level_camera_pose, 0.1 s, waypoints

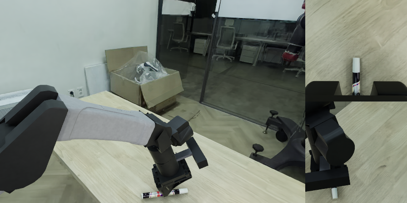R 55 483 369, 37 92 10, 19 3 -98, 12. Camera 502, 2 44 90, 100 -4 0
R514621342537592510519503402012

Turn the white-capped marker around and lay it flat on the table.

R513613338527594522574495433000
